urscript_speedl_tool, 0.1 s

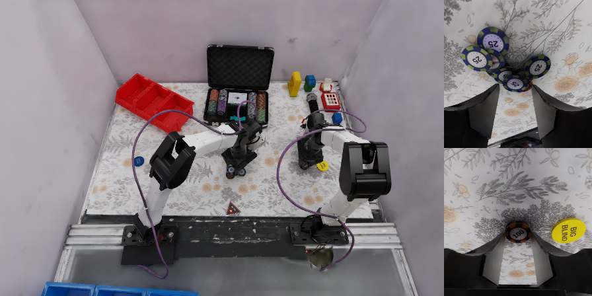R 328 914 470, 0 98 21, 100 0 0, 38. L 29 900 448, 9 99 10, 65 2 -76, 49. Camera 935, -2 86 51, 100 2 0

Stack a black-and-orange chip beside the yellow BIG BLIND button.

speedl(in_tool([0.003, -0.004, -0.005, 0.00, 0.00, 0.00]), a=5) # right
rq_move(179) # right
speedl(in_tool([0.000, 0.000, 0.000, 0.00, 0.00, 0.00]), a=5) # left
rq_move(115) # left
